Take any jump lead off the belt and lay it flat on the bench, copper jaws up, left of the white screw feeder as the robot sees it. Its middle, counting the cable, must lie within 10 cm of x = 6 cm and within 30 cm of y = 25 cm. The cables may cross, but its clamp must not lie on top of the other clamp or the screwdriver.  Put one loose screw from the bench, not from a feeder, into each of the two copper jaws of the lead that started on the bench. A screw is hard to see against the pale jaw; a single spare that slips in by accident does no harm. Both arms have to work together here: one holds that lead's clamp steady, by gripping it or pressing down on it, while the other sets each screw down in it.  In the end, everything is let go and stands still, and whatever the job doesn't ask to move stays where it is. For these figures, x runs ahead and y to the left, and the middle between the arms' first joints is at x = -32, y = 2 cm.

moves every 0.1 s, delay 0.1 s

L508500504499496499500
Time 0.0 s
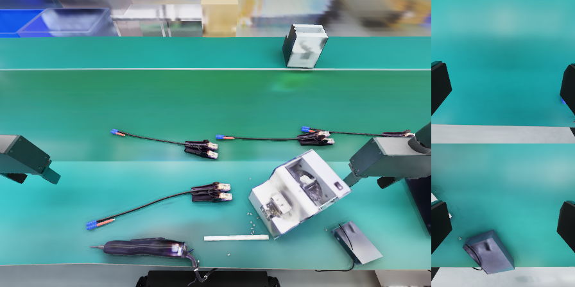C555 R596616297500600495600500499080e603598236 L386614299499600500600501498080e380598238

L515499510499492498500
L527498516497487497500
L536498521496482496500
L547498526496478495500
L553498528495475494500
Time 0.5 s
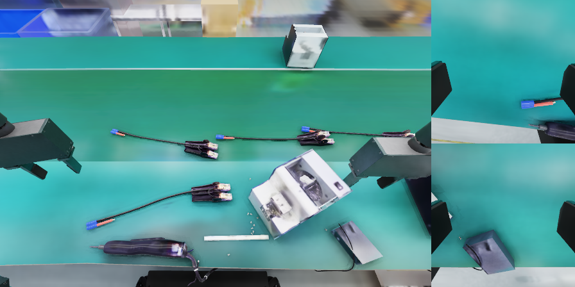C555 R596616297500600495600500499080e603598236 L400614306505600493597497523080e392594245

L554497530494475493500
L553497530494474494500e526478521
L554497529494474494500e519478519
L551497529494475494500
L552498529494474494500
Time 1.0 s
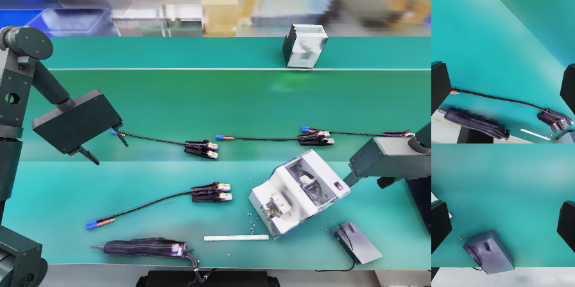C555 R596616297500600495600500499080e603598236 L429614321521597487573494568080e410583255

L552497530495474494500
L553497530494475494500e509478515
L551497529494475494500e498480516
L543499526496477496500
L537502520496481496500
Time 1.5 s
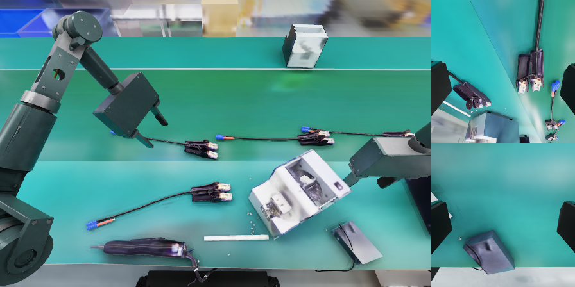C555 R596616297500600495600500499080e603598236 L459613336538592490530498595080e419571263

L532507513497489497500
L526510508499496500500
L519511504
L512510502
L505506502e492502502
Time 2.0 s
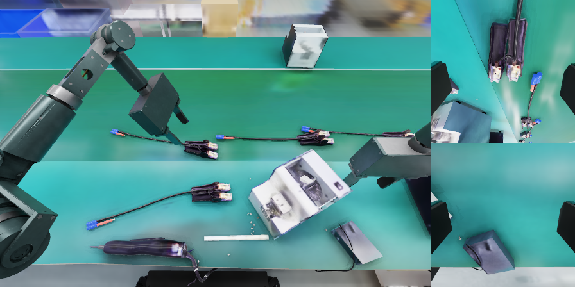C555 R596616297500600495600500499080e603598236 L474617340542591492516502599080e419566266

L500501502e492502502
L497500503
L498500503
L498500503
L499500503
L499500501
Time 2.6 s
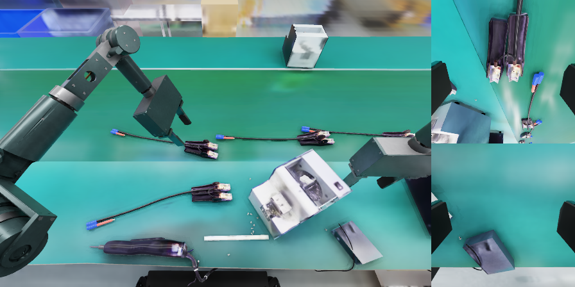C555 R596616297500600495600500499080e603598236 L475618340542591491516502599080e418566267

hold
hold
hold
hold
L503508500
L506517499500501499500
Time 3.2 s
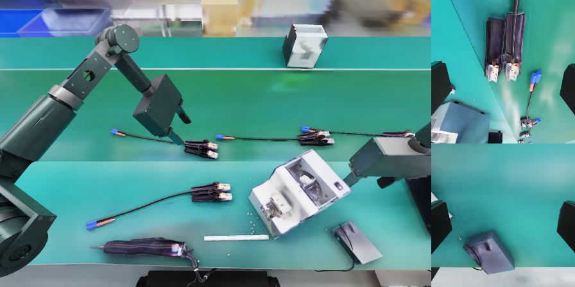C555 R596616297500600495600500499080e603598236 L476618341542591492516501599080e418566267

L510527496500503499493
L513535495500503500493e491502502
L512531495e489500504
L508526498
L506518498500500500493
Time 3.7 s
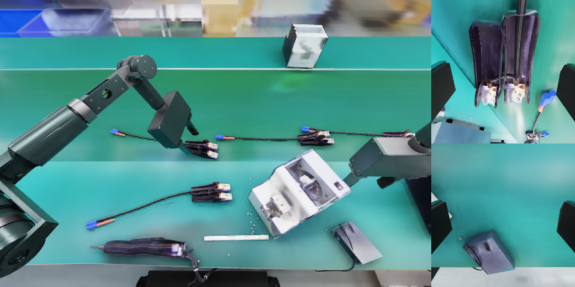C555 R596616297500600495600500499080e603598236 L481633339542590492519500598074e416567267

L505512498500500500493
L503507499500500500487e495498503
L501502499500500500487e493498504
L498501500500500501487
L499500500500500501487
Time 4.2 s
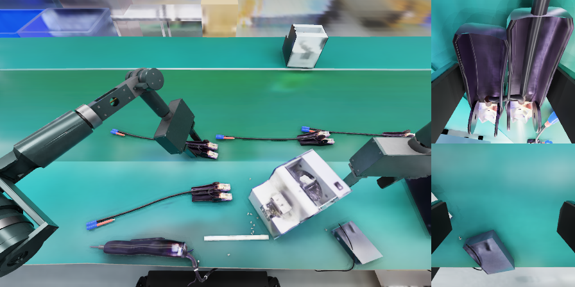C555 R596616297500600495600500499080e603598236 L483638338542590491519501598055e415566268

L500499500500500500487
L500500500500500500487
L500500500500500500487
L500500500500500500493
L500500500500500500493
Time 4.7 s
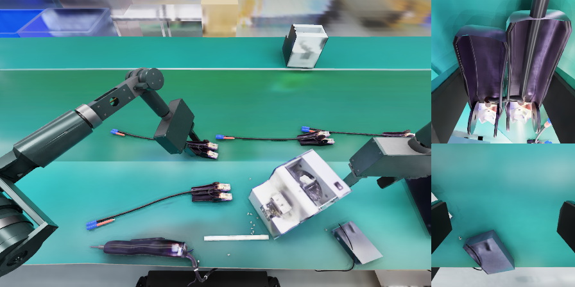C555 R596616297500600495600500499080e603598236 L483638338542590491519501598048e415566268

L500500500500500500493
hold
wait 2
L497492498
L494484495
L488475491
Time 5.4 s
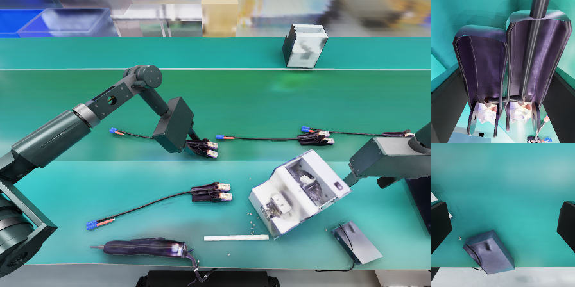C555 R596616297500600495600500499080e603598236 L482635338542590492519500598048e413568267

L483468487e471516497
L471476479501497500490e458527489
L458487472501494501490
L456496467500492500490
L453503464500491500490
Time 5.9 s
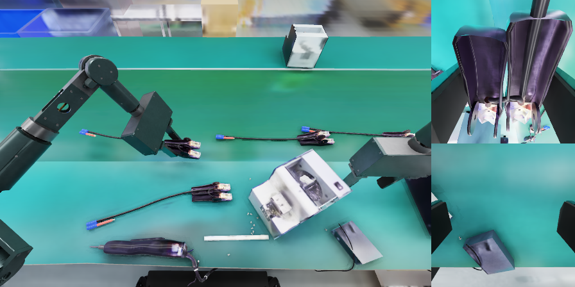C555 R596616297500600495600500499080e603598236 L467623327542591495513500599048e397581260

L453504464500491499490
L453506464500492499490
L459506469500493500490
L464505473500493501490
L475511481500495500490
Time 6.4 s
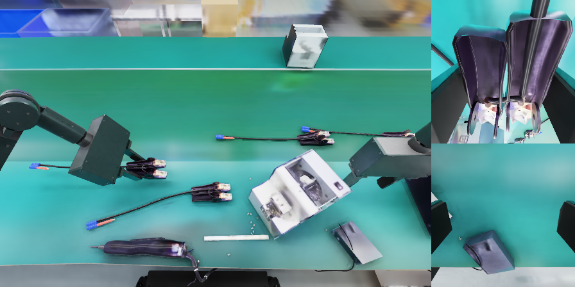C555 R596616297500600495600500499080e603598236 L443625310543590501497500600048e381597241

L484516488500497500490
L491516493
L497516496
L498509498
L499502499
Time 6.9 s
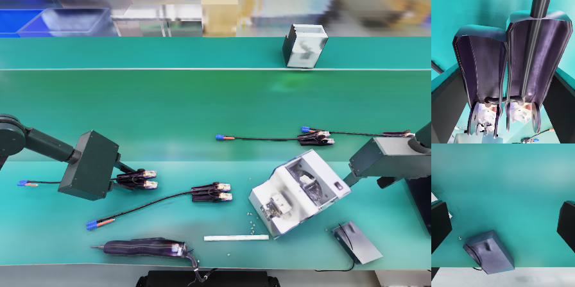C555 R596616297500600495600500499080e603598236 L437632305543590503493500600048e376601231

hold
hold
L500508500
L500515500499500499490
L500513499
L499508500
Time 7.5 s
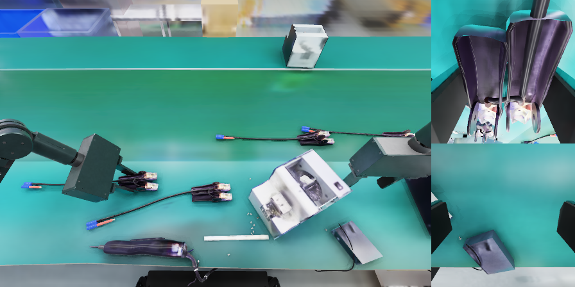C555 R596616297500600495600500499080e603598236 L437636305543590503493501600048e376602230

L500504500500500501520
L500501500500500501520
L500500500500500500506
hold
hold
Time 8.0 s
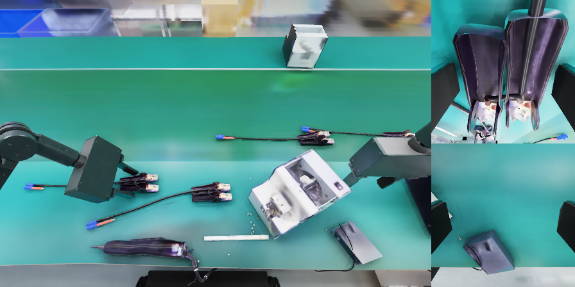C555 R596616297500600495600500499080e603598236 L437637305543590503493501600067e376602230

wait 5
L502490499
L503480499
L511469498
L519461497500500498500
L538468493501500494500
L553479490502499492500e536507496
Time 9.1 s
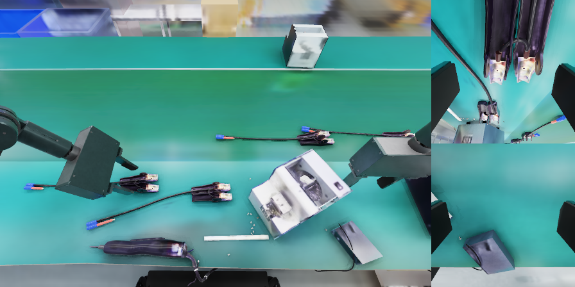C555 R596616297500600495600500499080e603598236 L443624303544590503492501600067e380601234

L557484487501499492500e538507493
L559485486500499491500
L547492489500500493500
L536499492500500495500
L524506496
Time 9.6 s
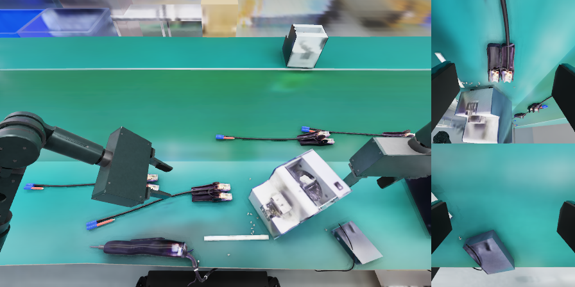C555 R596616297500600495600500499080e603598236 L471616298556582505491501600067e396603231

L516511498e495500501
L508506499e491499503
hold
hold
hold
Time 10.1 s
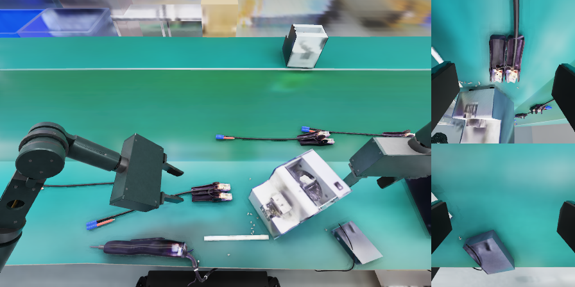C555 R596616297500600495600500499080e603597236 L476620296557582504491502600067e396603231

hold
R500491500 L506508501500501500500
R499481500501499500500 L512515501
R498467501503497500500 L519524501500502500500
R498456502503496500500 L525531502501503500500e500499503
R489455509503494500493 L521528501e496498505
R479458515503492500493 L514521500
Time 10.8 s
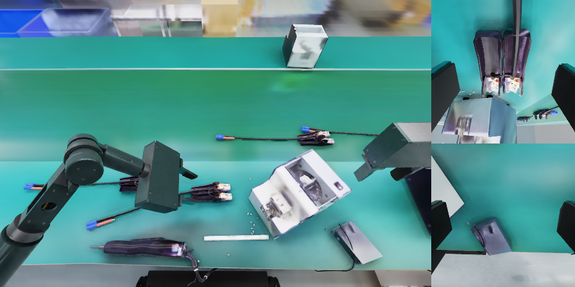C555 R594601297500600497600501504078e603592244 L486630297558581504493500600067e397603231

R465473525503489500478 L510515500500500501495
R454489533501487500479e480479525 L507511500499500500495
R449495534500486500473e477479523 L504506500499500500492e493497506
R449497534501487500478 L501502500500500500492e489497508
R445503527500486500473 L499500501501501500492
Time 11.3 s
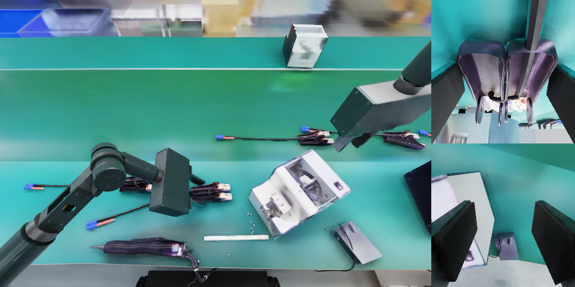C555 R573592312500600500597500525038e594581257 L490637297558582503493501600059e397603232

R442506521499485500478 L499500500500500500492
R442513504499484500493 L500500500500500500492
R443519489500483500500 L500500500500500500492
R447527480500484500500 L500500500500500500492
R452531476500485500500 L500500500500500500492e495498504
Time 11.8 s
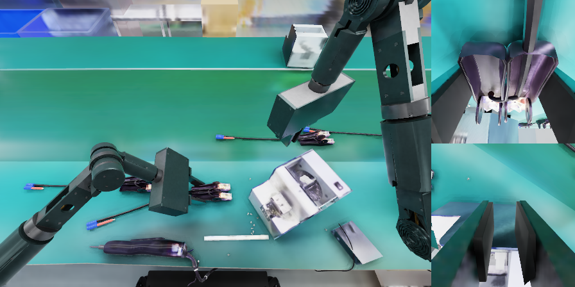C555 R542598316500600500585500552015e579578260 L490637298558582503493501600046e395603233

R465542481500489500500 L500500500500500500492e494498505
R477552487499495500500 L500500500500500501495
R490552492 L500500500500500500506
R498545497
R501532498
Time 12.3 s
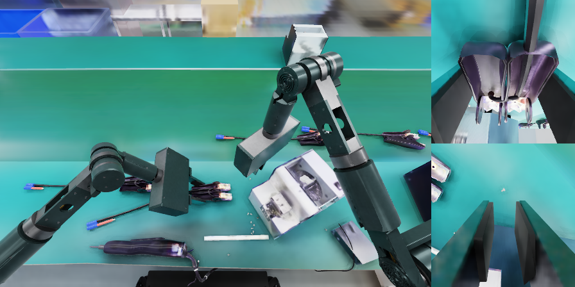C555 R528622310499600500578501563015e575587250 L490637298558582503493501600045e394602234

R501521498
R500511499
R500503499
hold
hold
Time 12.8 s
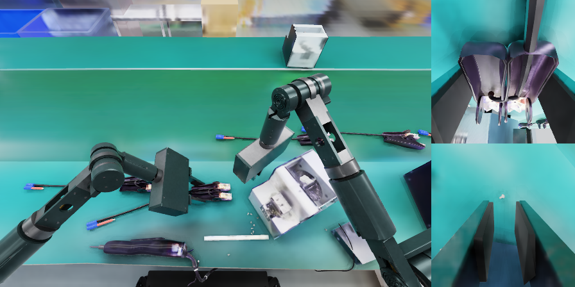C555 R528629309499600499578501563015e576590247 L490637298558582503493501600045e394602234

R498505501
R495511503501499500500
R496514501
R499514499
R501513500
R501512500
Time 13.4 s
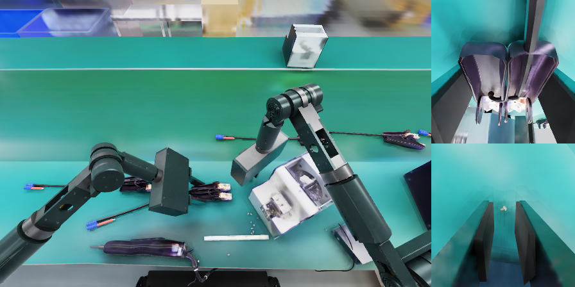C555 R527635310499600500577500564015e575591245 L490637298558582503494501600045e394602234

R500507500
hold
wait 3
R500501500
R500502500
R500502500
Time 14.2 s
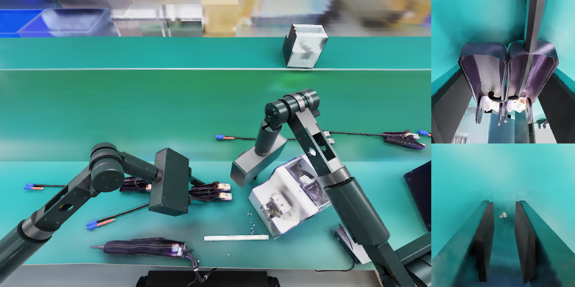C555 R527638310499600500577500564015e576592245 L490637298558582503494501600045e394602234

R500503499
R500503499
R500502500
R500502500
R500500500
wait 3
R500501500500500500495
R500501500500500500495
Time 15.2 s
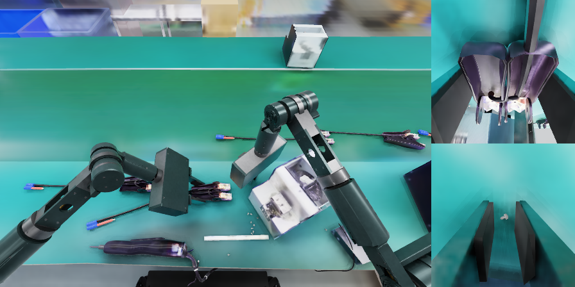C555 R527639310499600500577500564013e576592244 L490637298558582503494501600045e394602234

R501501500500500500495
R500501500500500500495
R500501499500500500495
R501501500500500500495
hold
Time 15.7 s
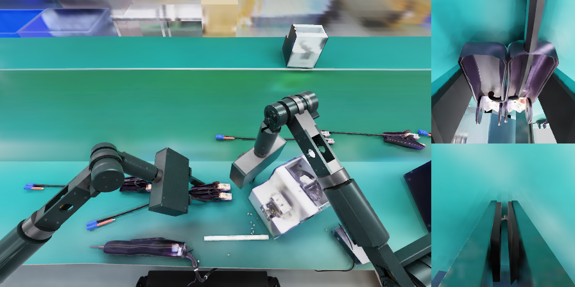C555 R527639310499600501577501564004e576592244 L490637298558582503494501600045e394602234

hold
R500490500500498500500
R501480500500495499508
R498470498500491499500
R494463496500489500500
R486475490500481500500
R478489482500472500500
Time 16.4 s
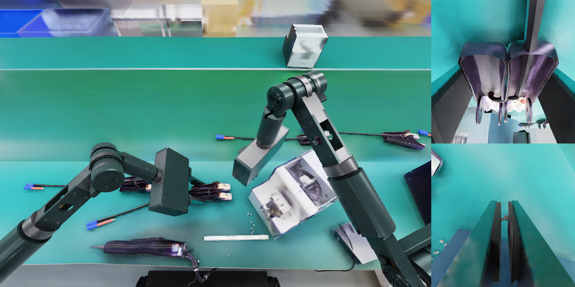C555 R526627308500600500565500576004e576589248 L490637298558582503494501600045e394602234

R472495474500468500500
R468498471500466500500
R475501478500473500500
R483504485500480500500
R490508492500485500500
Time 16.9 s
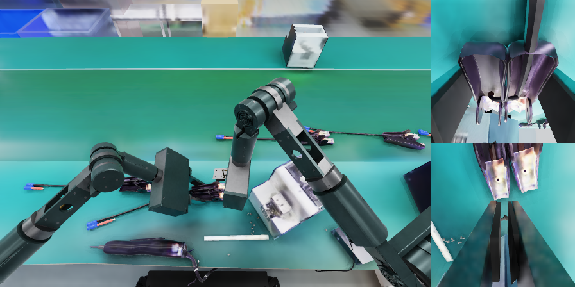C555 R512625295500600499515501599004e574587249 L490637298558582503494501600045e394602234

R496512496501489500500
R499508498500494500500
Re504498503
Re504498503
hold
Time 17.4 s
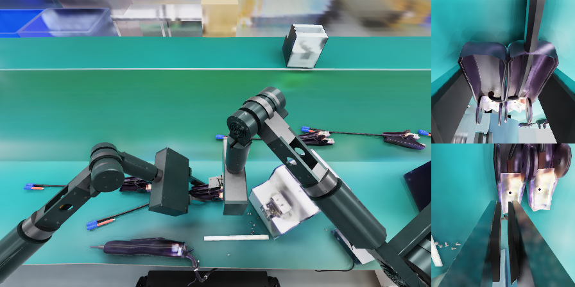C555 R509628294500600499501501600004e575587249 L490637298558582503494501600045e394602234

hold
hold
R497505502
R494511504
R495511503
R496510502500501500500
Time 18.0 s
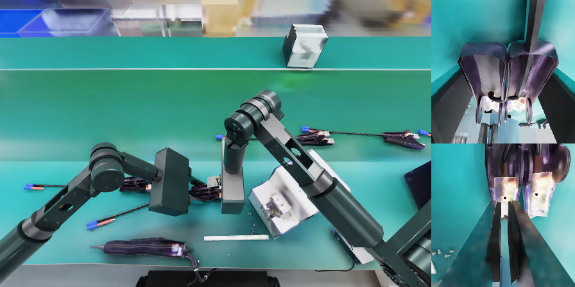C555 R508631295500600500501500600004e574587250 L490637298558582503494501600045e394602234

R498509501
R500509499
R500505499500500500514
R500501500500500500506
R500500500500500500495
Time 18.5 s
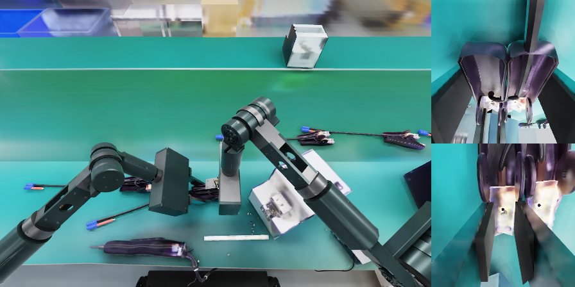C555 R507634295499600500502500600013e574588249 L490637298558582503494501600045e394602234

hold
hold
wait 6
R500490500
R500479500
R501476489
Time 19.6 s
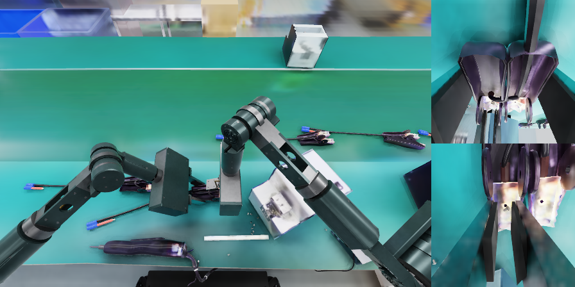C555 R508633295500600499502501600009e574588248 L490637298558582503494501600045e394602234

R502476478
R505487461
R507497446
R507500442500499500506
R507500444500499501506
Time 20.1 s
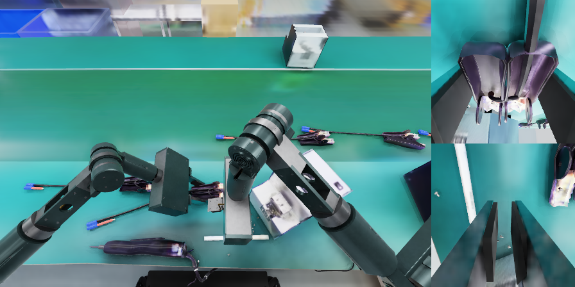C555 R510624276500600500502500600011e577592244 L490637298558582503494501600045e394602234

R505504458
R503507471
R502512484e510504494
R501517494e511502498
R501511499
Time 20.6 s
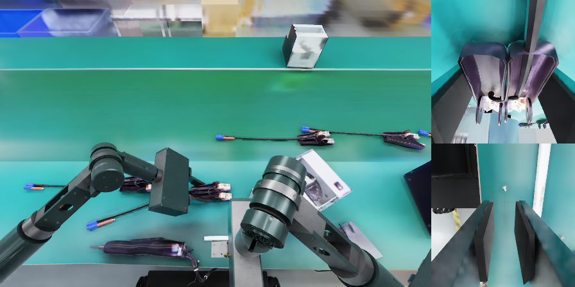C555 R511628259499600500501500600014e581598235 L490637298558582503494501600045e394602234

R501502500
hold
hold
R495507499
R490513499
R492515499500499499500
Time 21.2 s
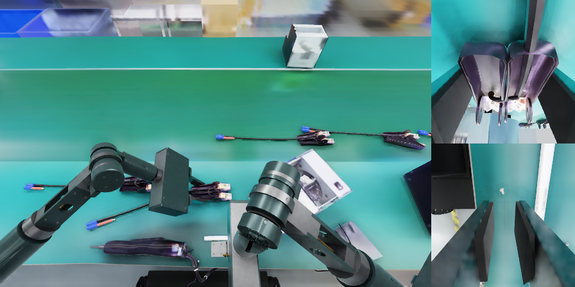C555 R511631259499600500501500600014e583598234 L490637298558582503494501600045e394602234

R494515499
R497514499
R499511499
R500507500
R500505500
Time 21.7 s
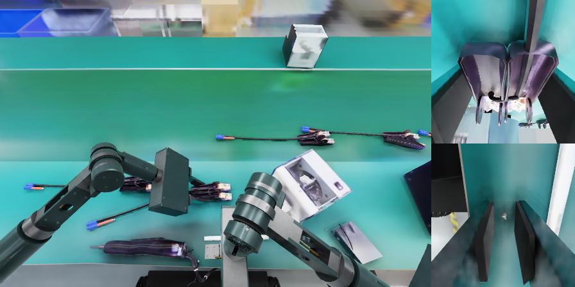C555 R508638258500600500501500600014e582599232 L490637298558582503494501600045e394602234

R500502500500500500495
R500500500500500500495
R500501500500500500495
R500500500500500500495
R501500501500500500495
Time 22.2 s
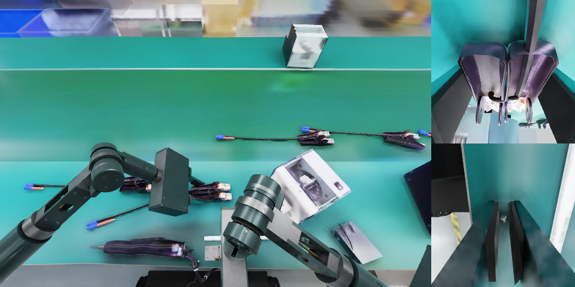C555 R508639258500600500500500600006e582599232 L490637298558582503494501600045e394602234

hold
hold
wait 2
R500500501500500500508
hold
hold
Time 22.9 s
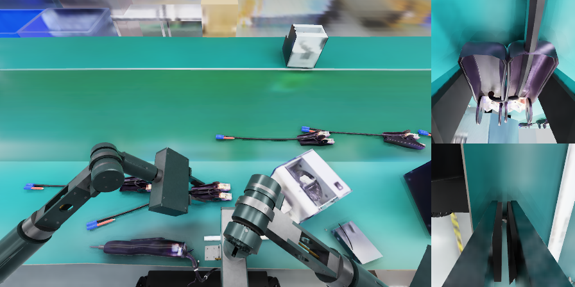C555 R508639258499600500500501600003e582599232 L490637298558582503494501600045e394602234

hold
R500491500
R501481500
R500471504500498500500
R499464507
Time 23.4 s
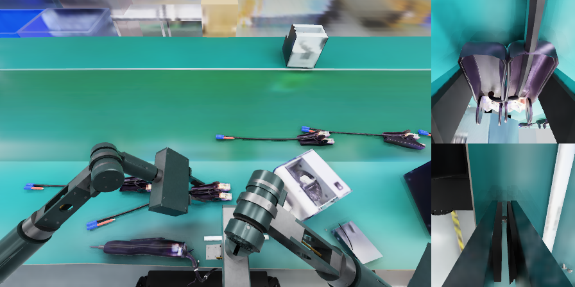C555 R509634258500600499500501600003e581598234 L490637298558582503494501600045e394602234

R499474524501497500500
R498487538501496501500
R500494551500496500500
R500498560500496500500
R501498560500496500500
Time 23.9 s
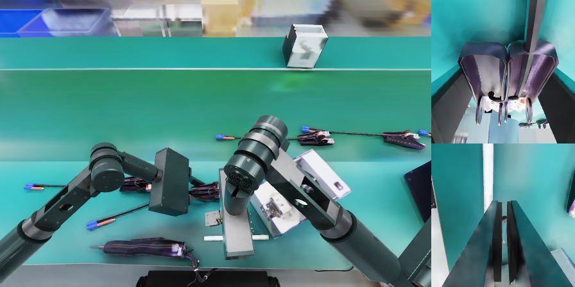C555 R508625276500600499492501600003e577591245 L490637298558582503494501600045e394602234

R501498559500496499500
R500499547500497500500
R500501535500497500500
R501508521
R500512509500498500500
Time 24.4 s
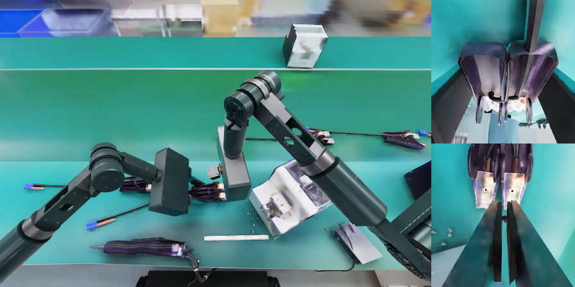C555 R509626301500600499486501599003e575581256 L490637298558582503494501600045e394602234

R500507502
hold
hold
hold
R497506499
R495512498
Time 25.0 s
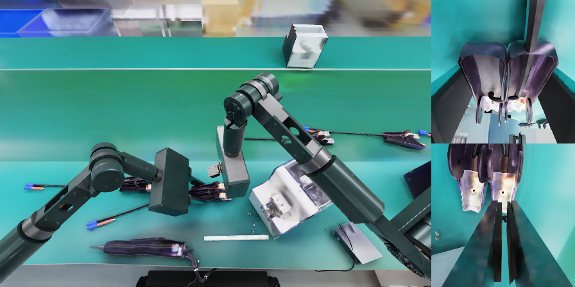C555 R508628303500600500484500599003e575580256 L490637298558582503494501600045e394602234

R495512498
R497511499
R499509499
R500508499
R500505500500500500514
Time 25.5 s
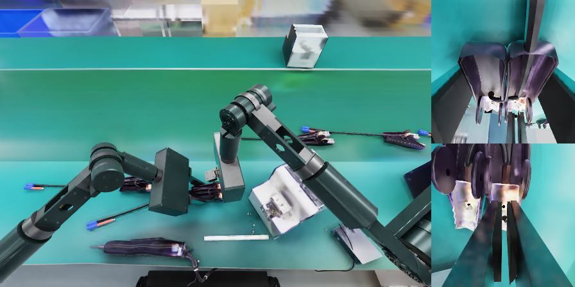C555 R507634303500600500484500599003e574582255 L490637298558582503494501600045e394602234

R500502500500500500507
hold
hold
hold
hold
